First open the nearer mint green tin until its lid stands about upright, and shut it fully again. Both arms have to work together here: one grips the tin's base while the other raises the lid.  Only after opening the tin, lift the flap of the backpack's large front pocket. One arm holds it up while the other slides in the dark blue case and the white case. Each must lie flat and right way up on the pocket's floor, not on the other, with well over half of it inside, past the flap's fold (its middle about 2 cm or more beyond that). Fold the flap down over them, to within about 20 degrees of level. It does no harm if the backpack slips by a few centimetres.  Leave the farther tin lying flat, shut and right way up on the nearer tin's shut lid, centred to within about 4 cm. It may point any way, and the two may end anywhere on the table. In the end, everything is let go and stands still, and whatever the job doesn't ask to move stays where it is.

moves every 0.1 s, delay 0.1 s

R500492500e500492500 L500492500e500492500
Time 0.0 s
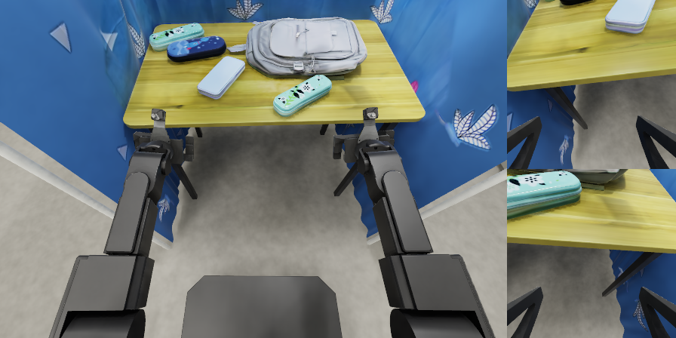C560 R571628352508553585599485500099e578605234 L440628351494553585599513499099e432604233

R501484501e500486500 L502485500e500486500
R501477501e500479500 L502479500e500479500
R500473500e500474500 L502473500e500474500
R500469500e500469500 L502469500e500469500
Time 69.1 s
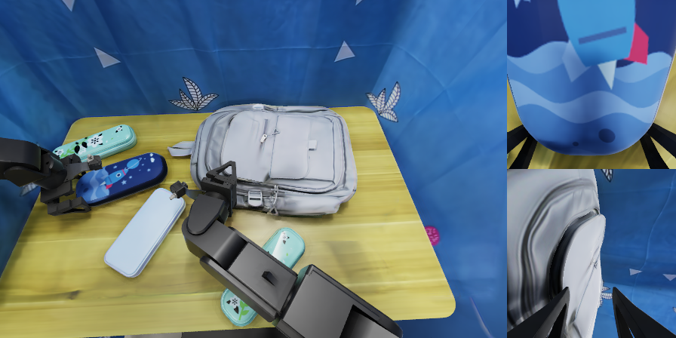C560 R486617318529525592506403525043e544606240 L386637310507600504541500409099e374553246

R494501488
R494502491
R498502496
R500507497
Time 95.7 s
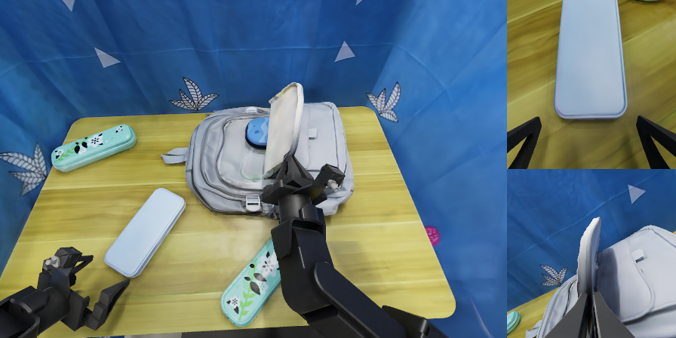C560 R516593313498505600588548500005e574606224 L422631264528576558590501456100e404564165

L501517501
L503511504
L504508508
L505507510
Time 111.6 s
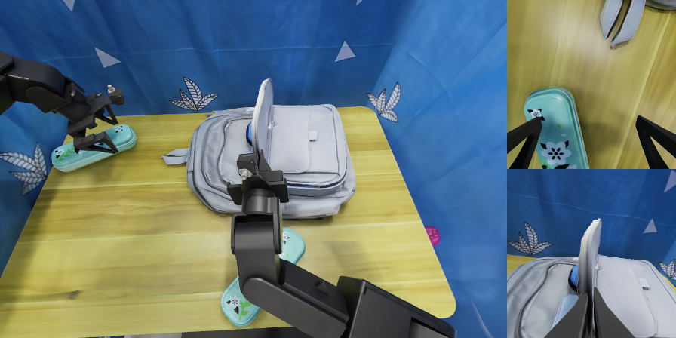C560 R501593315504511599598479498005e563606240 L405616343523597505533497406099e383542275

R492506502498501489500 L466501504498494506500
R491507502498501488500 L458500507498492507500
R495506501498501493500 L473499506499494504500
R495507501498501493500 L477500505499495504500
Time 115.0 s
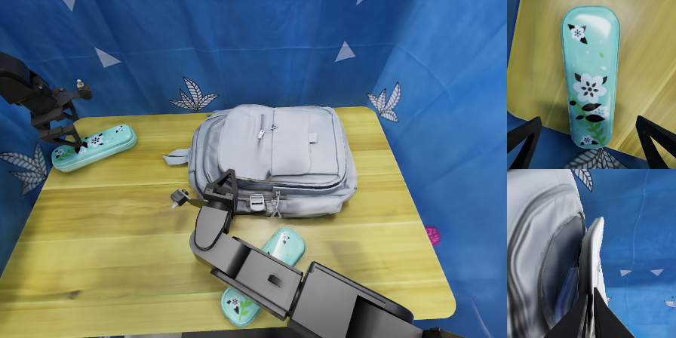C560 R485617317521510597509401508005e550606245 L380617346507600503546500411099e388533283

R500502499
R500502499
R500502499
hold
R500502499
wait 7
R500501499500500500518 L502515500502500496500
R500502499500500500518 L505530500504499493500
R500500500501500500512 L499531495500498497500
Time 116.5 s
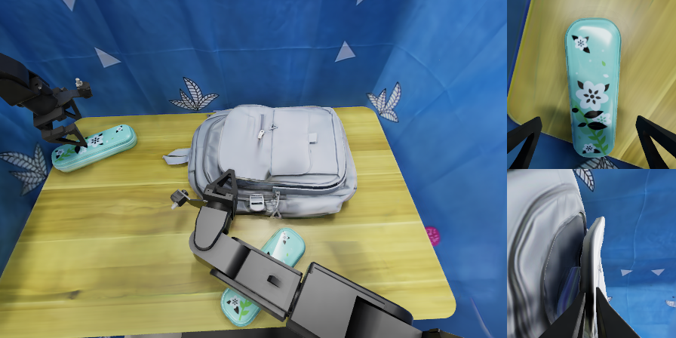C560 R485618316522511597509401510020e549606244 L381620348513599510547503412099e389534284

R500496503 L504534493498500498500
R500496504 L503534497500500498500
R498496495e497502491 L500534495
R496495486e496504484 L498533491497499501500
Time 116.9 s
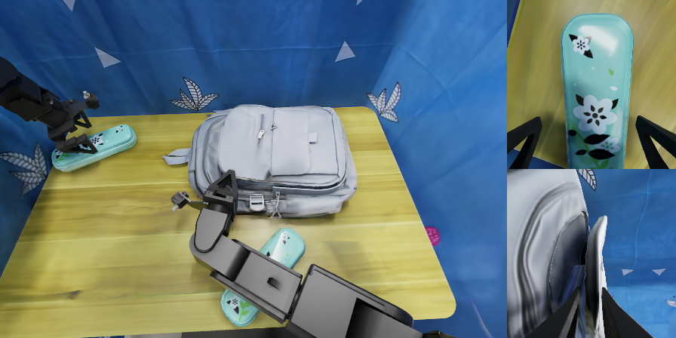C560 R485617316522509597508401507021e549606242 L383630348518598511547502412099e395538289

R495493476 L497520493497498502500
R494487472 L496511493497498502500
R494485482 L497506495
R495482488 L496505494
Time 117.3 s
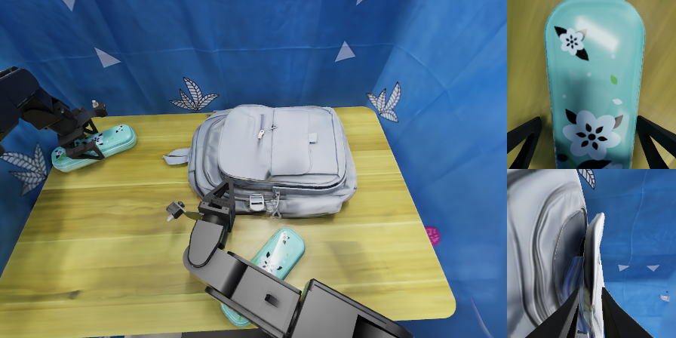C560 R483615308522510597508401509021e548607237 L382634348518598511548501412099e401541293

R497481492e496502485 L498505495
R497480491e495502483 L502504498
R499486491499501503500 L503504498
R500486497 L500504497
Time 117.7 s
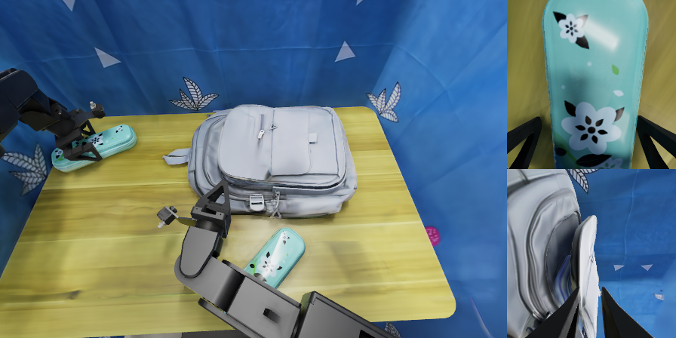C560 R482611305522511597507401509021e547608233 L382635347516598510548501412099e401541294

R501486499 L501503498
R500487497 L500502498
R499487496e496501489
R499488495e495501488
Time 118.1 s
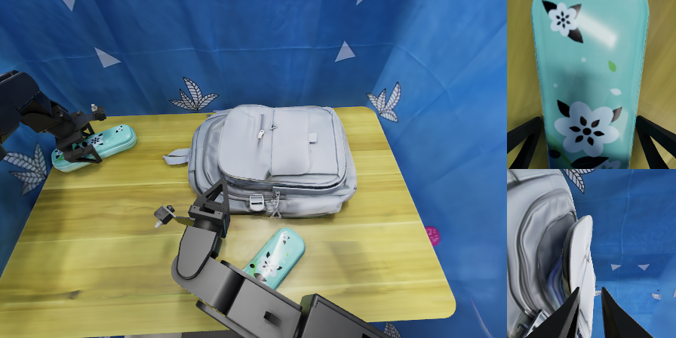C560 R482607304522509597506400508021e547608232 L382636346515598509548500412099e401541293

R500491496499501503500
R502493500
R502494501
R502496501
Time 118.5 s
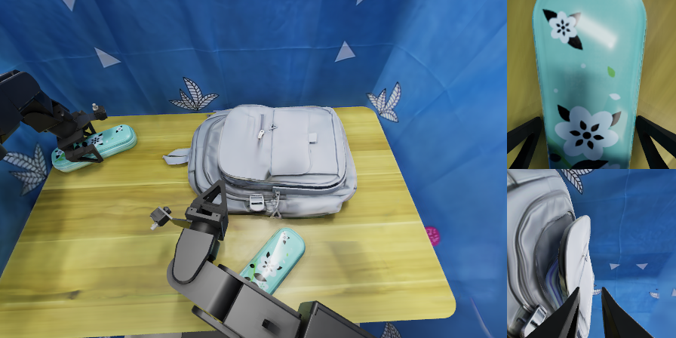C560 R481606303522510597507401509021e546608229 L382636347516598509548500412099e401541293

R502496501
R501496501
R501497500
hold
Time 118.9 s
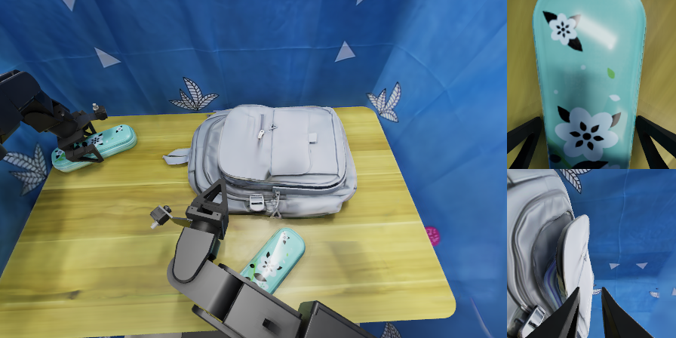C560 R482605303522510597508401509021e546608229 L382636347516598509548500412099e401542293

hold
hold
hold
hold
R511492505498499506500 L500500500500500500460
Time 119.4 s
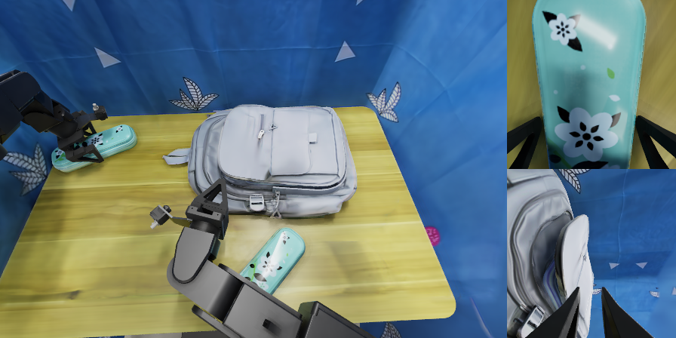C560 R482605303522510597508401509021e546608229 L383636347516598509548500412099e401542293

R523484510496498511500 L500500501500500500460
R529479511498499512500 L500501501500501500460
R534484513499500513500 L497500499500500501460
R533489514497500515500 L496500499499500502460
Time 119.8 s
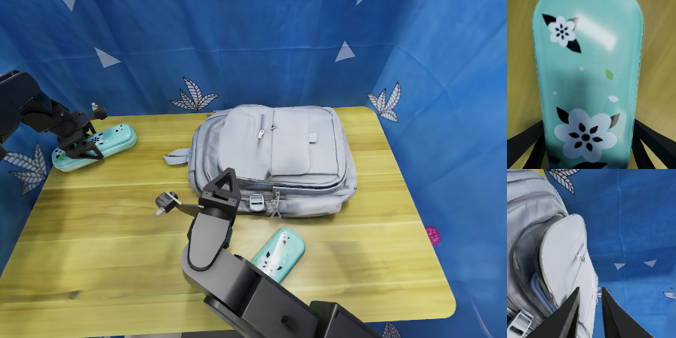C560 R488599307516519597526404515021e550608228 L382636346515598509548500412079e401541293

R526491511499502510500 L501500501500501500460e501500501
R525492512500502510500e519500508
R525497515498501514500e521500510
R531495520500503514500 L507486499
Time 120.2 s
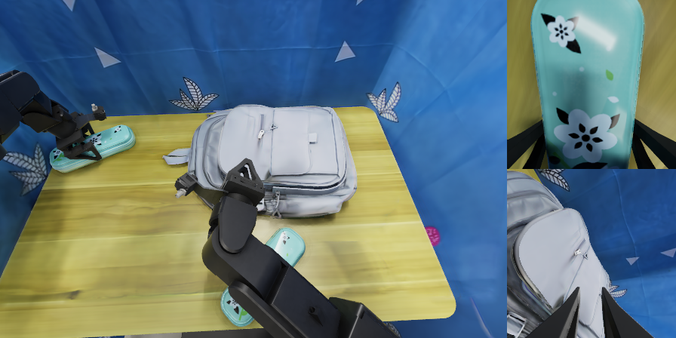C560 R497597311513527595544412519021e555608227 L382636346516598509548500412078e398541291

R529492523501504514500 L513473497
R520494517501502511500 L517469497503503496490
R520496516501502509500e516499510 L516471494503502498490
R521497516500502511500e517499512 L524474492
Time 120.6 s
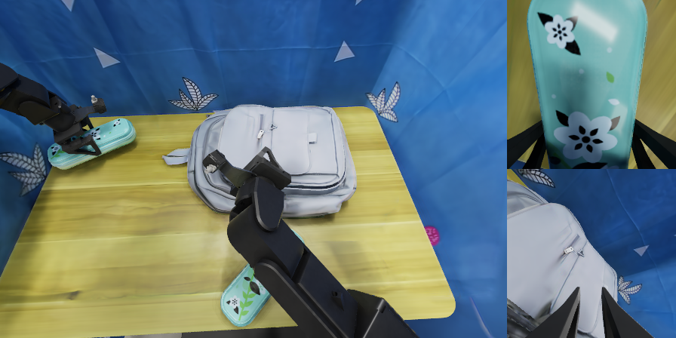C560 R505596317511531594562423518021e560608228 L386626344514599507551499414078e387540280

R521495517501502509500 L530476491502504498490
R521495516501503509500 L529481488502503499490
R519497515501502510500 L528486483502502500490
R521496516501502510500 L531490476501504500490
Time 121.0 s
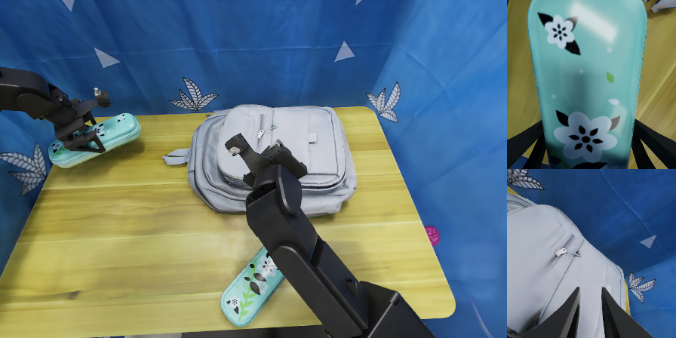C560 R511595322508533594574435517021e563608229 L397620340515599508550500413078e380541271

R516497512501502505500 L523492484501504499490
R515495512501502506500 L524490486502503499490
R514496514501501509500 L526489485
R520495517501503510500e513498510 L531489475
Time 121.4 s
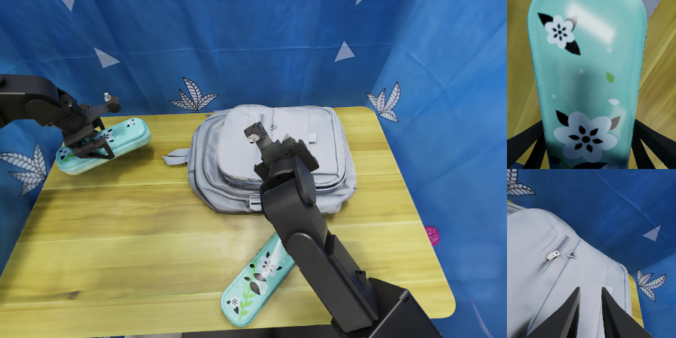C560 R516595326505535593582445516021e565608230 L406617333515598509549500413078e377541265

R516496513501502506500 L523492483
R516496512501501505500 L524491484
R516497513500502509500 L526490482
R521495516501503510500 L531490475
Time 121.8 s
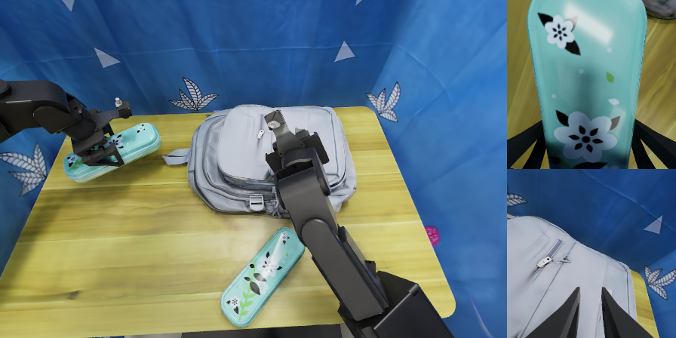C560 R521595330503537593589457514021e567607231 L415615327515598509549500413078e375540260

R515495513501502506500 L523492482
R516496512501502505500 L524492483
R516496513500501509500 L525491481
R522495517500502510500 L532490475
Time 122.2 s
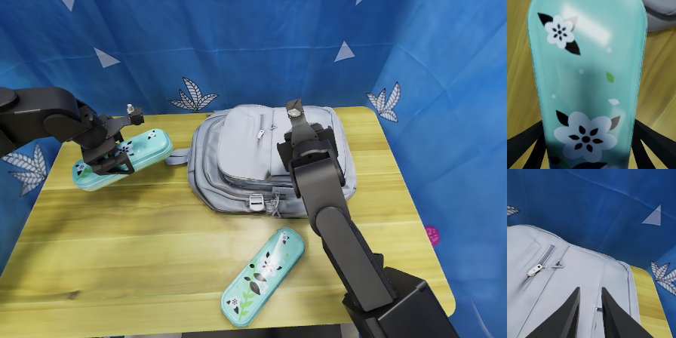C560 R525595333499539592594470514021e568607232 L425613320515598509550501413078e374540258

R518494514502502505500 L524492482
R516495513502503505500 L523493482
R515498513500502509500 L524493480
R521498517499502510500 L533492473
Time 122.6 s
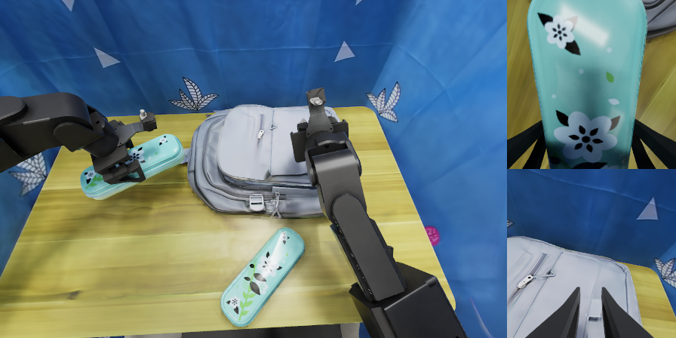C560 R530593337497538592598482511021e570607233 L434610314515598510550501413078e373541257

R516497514500502505500 L526494480
R518497514500502505500 L526496481500502499490
R517500514499502509500 L527498480
R523499518500503509500 L538497473
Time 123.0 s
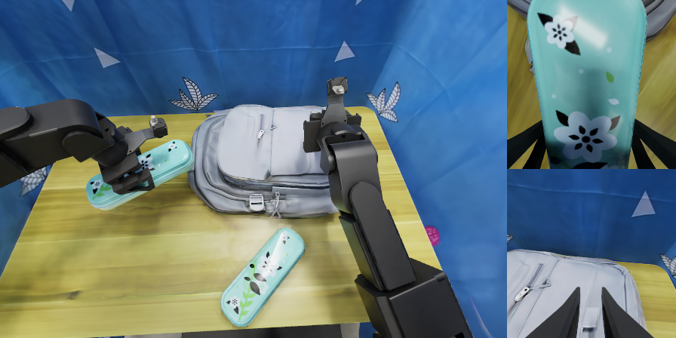C560 R535591341493538592600496509021e571606234 L441608308513599510552502415078e374543256

R517501515500502505500 L532498479500503498490
R511504509 L530498481
R504505505 L527500480500500500490
R503505504 L538500474e513515516
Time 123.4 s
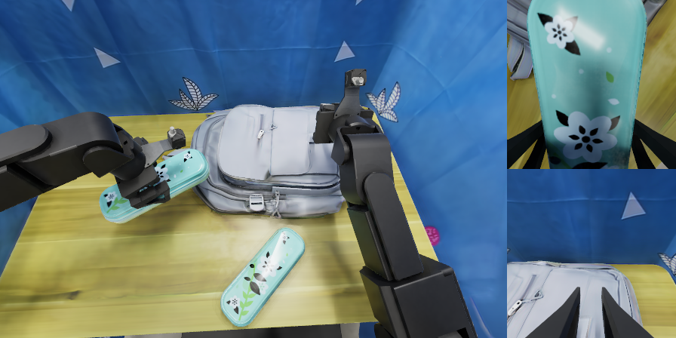C560 R539590344493537593600501507021e572606235 L451607301513599510553502415078e376547259

R503505504 L531499479500503498490e510507515
R502503504 L527498482501502499490
R501501503 L527498485
L539500476500501498490
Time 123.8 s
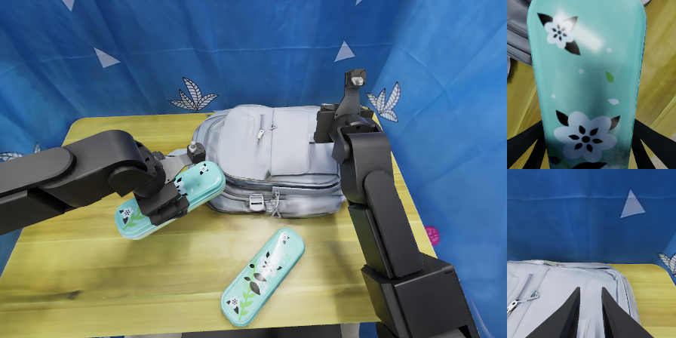C560 R539591345493537593600500507021e573606236 L460608295512599511555503417078e381552264

L531502477499502497490e517513518
L529502479499502497490e517509519
L525500482500500501490
L534501478501500499490
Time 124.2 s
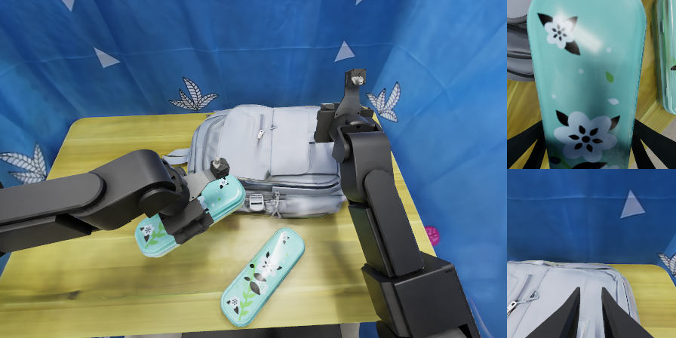C560 R540592345493537592600500507021e573606236 L469610288511599511558503418078e388559270

L532500478499502496490
L527503477498501498490e525511520
L525503481500498500490e531510526
L533502478
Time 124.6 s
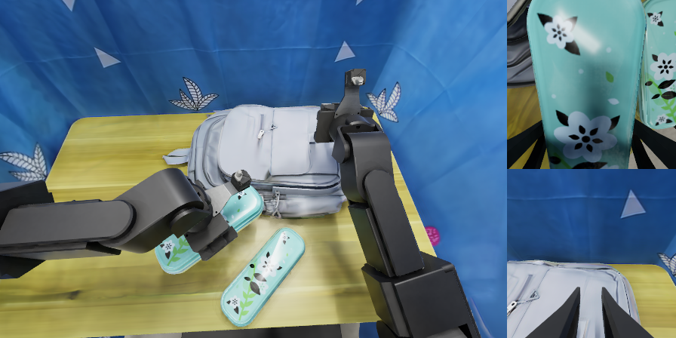C560 R540592345493538592600500507021e573606236 L479612280510599510560502420078e399567276

L531498481500503497490
L525501480500501498490e539500532
L526501482501499499490e552491543
L533500480502502500490
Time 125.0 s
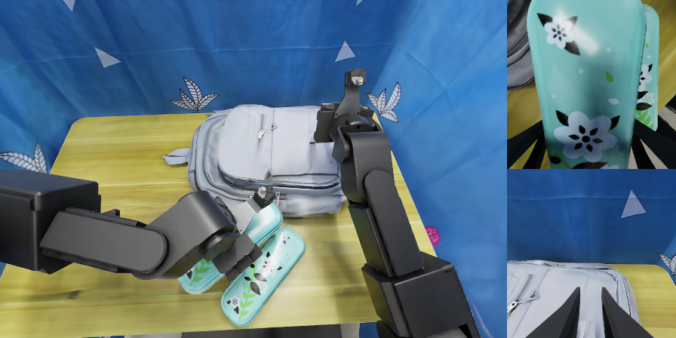C560 R539592345493538592600500507021e573606236 L492613272512599511564500423078e417569288

L529498482501504498490
L523505483500503500490
L517511486500498501490e546500514
L524511485502501501490
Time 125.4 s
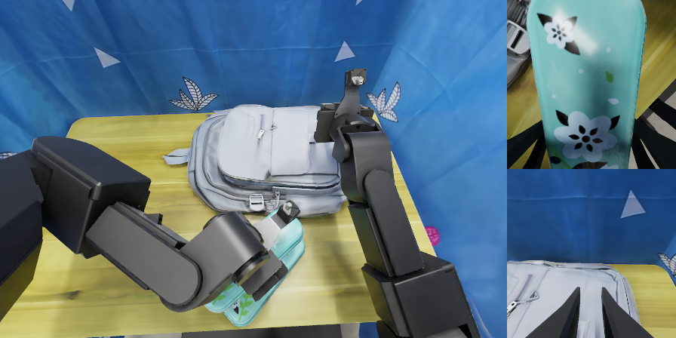C560 R540592345493537592600500507021e573606236 L500615266512599510564500423078e433569296

L521505489
L507511498
L501515502
L496518501
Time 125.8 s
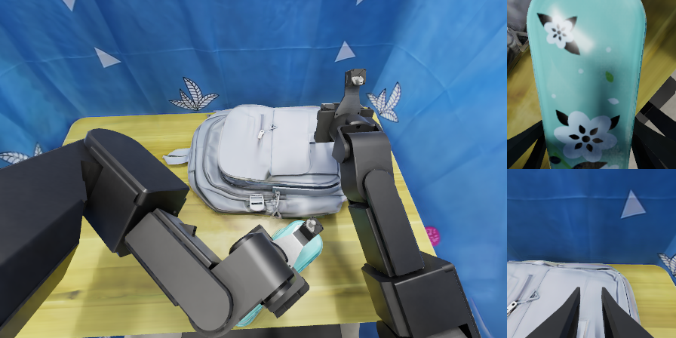C560 R540592345494537592600500507021e573606236 L507618263514598512561501421078e445570297

L497515500
L499510502e496502498
L499508502e497500500
L499507502
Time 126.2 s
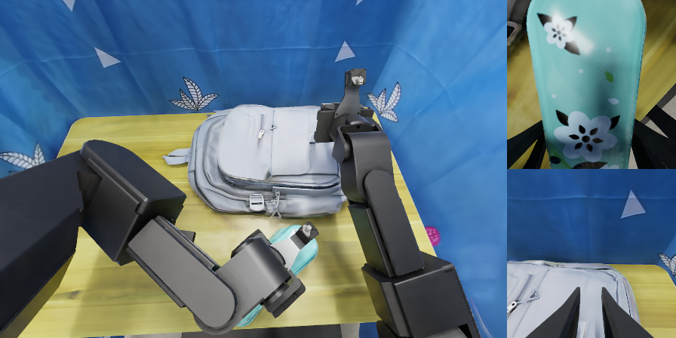C560 R540592345494537592600500507021e573606236 L507622263514598511562500422078e443573295

L499508501
L497510500
L496509499
L497505501
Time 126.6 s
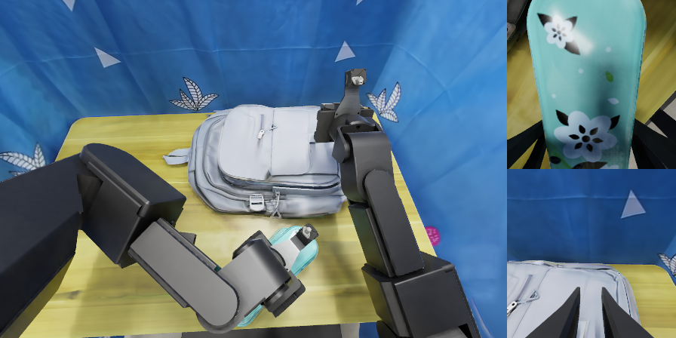C560 R540592345494537592600500507021e573606236 L507624263514598511561500421078e442574294

L497504502
L497504502
L497504502
L497504502
L497503501
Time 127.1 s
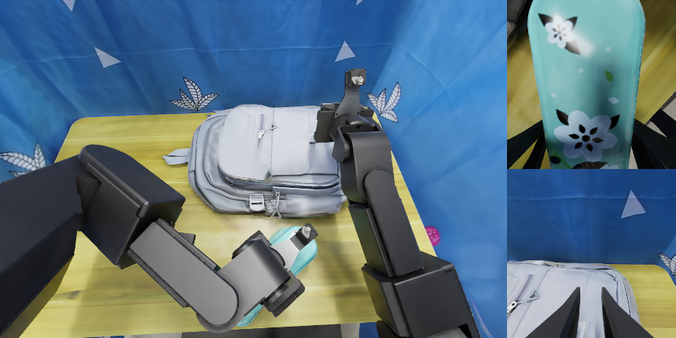C560 R540592345494537592600500507021e573606236 L507625263514598511562500421078e442574294

L497503501
L498502501
L498502501
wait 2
L500501500500500500522
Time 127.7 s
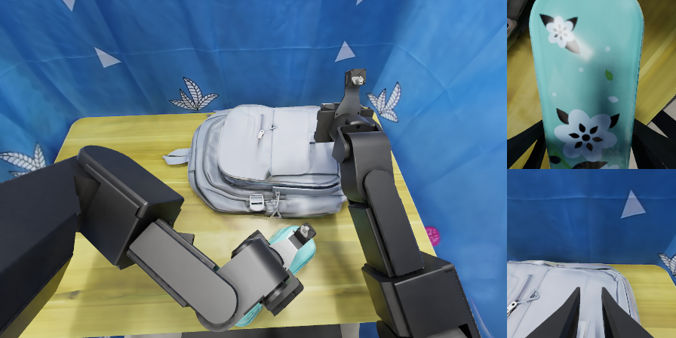C560 R540592345494537592600500507021e573606236 L506625263514598511562500422078e441574294

L500501500500500500522
L500501500500500500521
L502498498
L503498497
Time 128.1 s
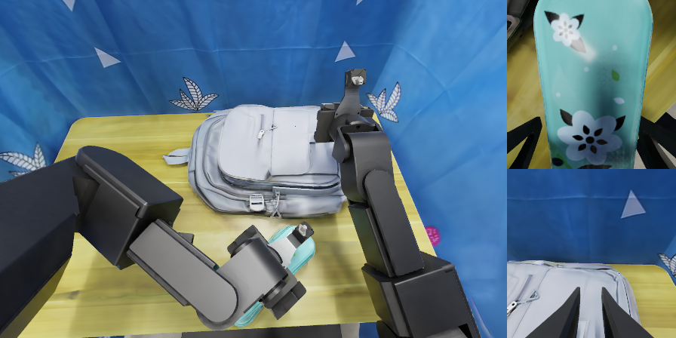C560 R540592345494537592600500507021e573606236 L506626264513598512563501422099e441573295

L502498497
L502499498
L502499499
L502499499
L501483499
L500468499
L497459497506502493500
L491476488508503489500
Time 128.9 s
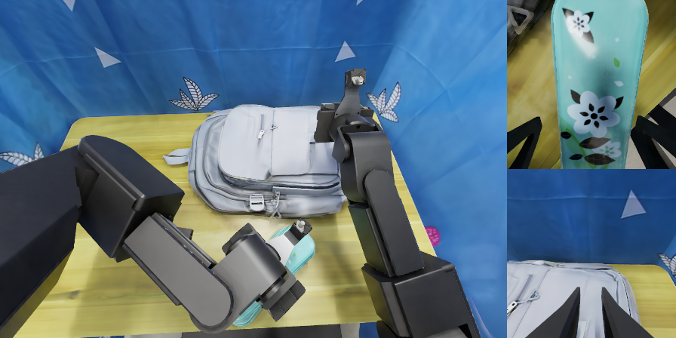C560 R540592345494537592600500507021e573606236 L505616265516597516566501425099e444570297

L485494482502504496500
Re500495497 L491489490
Re500493490 L488496493505500495500e479508485
R500501498 L490496495505500495500e476506484
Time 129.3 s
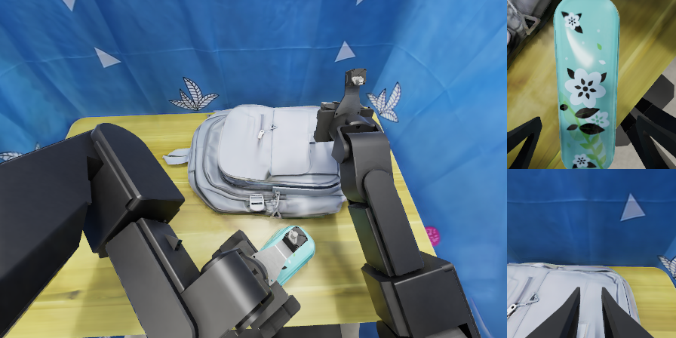C560 R540592346493536593600500507021e573605236 L504612261528593522562500422099e446569298

R500497497e499488491 L482500489497499503500
R501497498e501487490 L498490502e492489496
R502501497e500486491 L501485503e496487497
R501498497e500487495 L501479502e507483505
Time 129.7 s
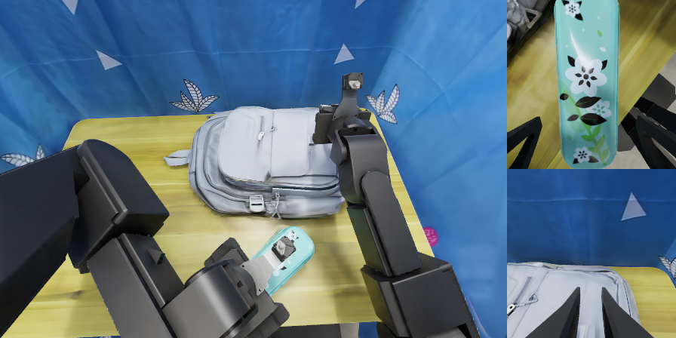C560 R542594349493536593600499507021e575606239 L501616260525595519562499422099e441574297

R501497497e500488490 L490487494505498495500
R500498497 L491491494505500495500
R501501496 L482499490498498503500
R501501497e501490495 L498485503e483493491
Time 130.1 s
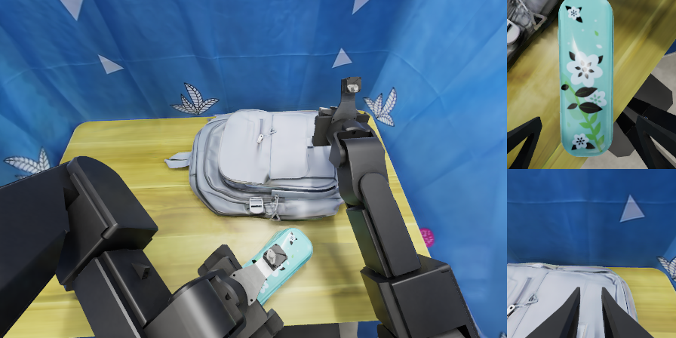C559 R540596347493536593600499507021e573606236 L495617255527594522564500423099e435578290

R501503497e500491495 L503485504e488494493
R500504496497500500500 L500489503500497498500
R500499497 L498493503
R499499498 L499495503
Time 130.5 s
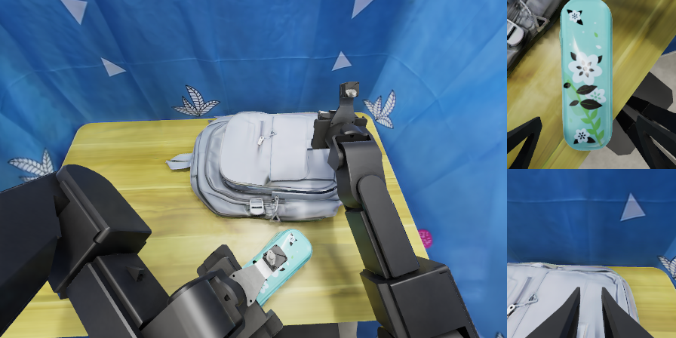C561 R540596347492536593600500509021e574604236 L498613255529593523563499423099e432577287

R499500498 L499498503
R499500497 L499498504
R499500498 L499498503e501497502
R499500498 L499499502e501497503
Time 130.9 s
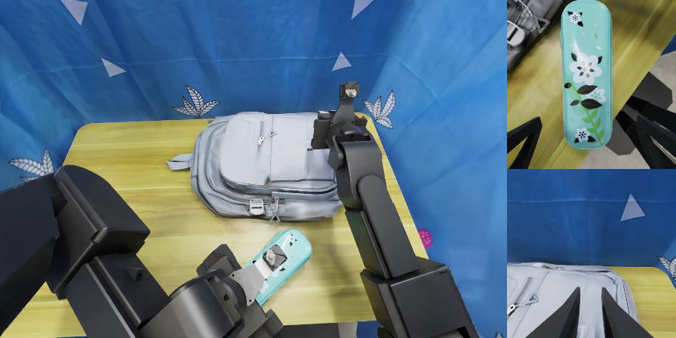C561 R540597347492536593600500509021e574605236 L498613256529593523564499423099e432577287

R499500498 L500499502
R499500498 L500499502
R500501498 L500499502
L500499502
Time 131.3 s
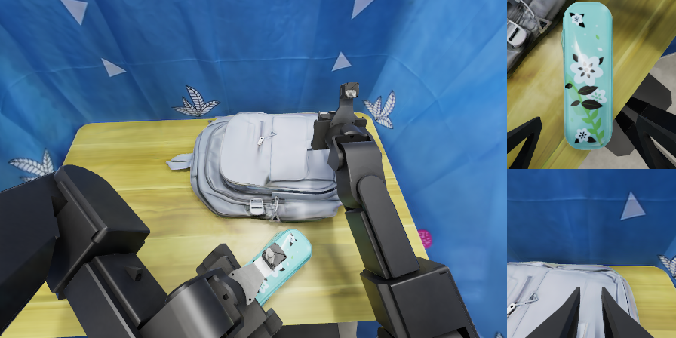C561 R540597347492537593600500509021e574605236 L498613256530593524564499423099e432577287

hold
hold
hold
hold
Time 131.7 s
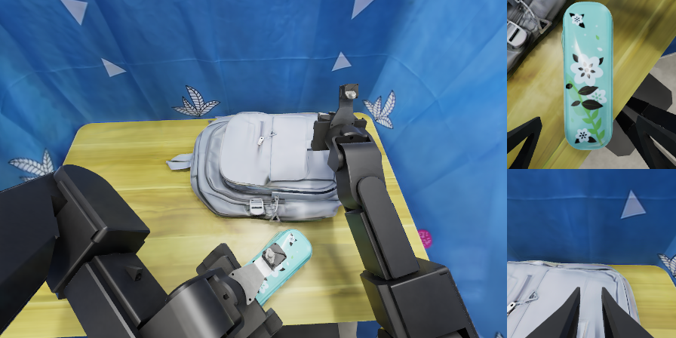C561 R540598347492537593600500509021e574605235 L498613256529593524564499423099e431577287

hold
hold
hold
hold
